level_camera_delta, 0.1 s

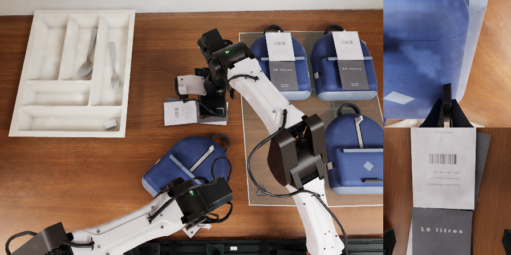R 14 833 364, -33 94 -3, -10 0 100, 92. L -77 808 96, -31 91 29, -70 0 -72, 6. Camera 896, -2 95 32, 100 2 0

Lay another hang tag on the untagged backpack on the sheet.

R500502499500500500501 L500500500500500500494
